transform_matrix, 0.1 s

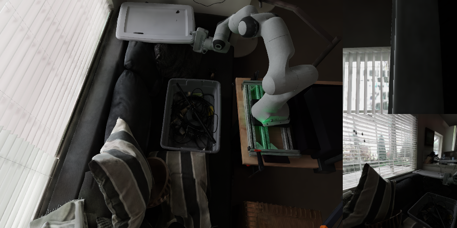R 454 -582 366, 97 -24 5, 6 2 -100, 78. Camera 502 634 1547, 4 -45 -89, -100 -7 -1
matrix: -0.235 0.059 0.970 0.454 -0.971 0.021 -0.237 -0.582 -0.035 -0.998 0.052 0.366; gripper: 0.078

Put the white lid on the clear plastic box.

matrix: -0.234 0.056 0.971 0.459 -0.971 0.023 -0.236 -0.583 -0.036 -0.998 0.049 0.365
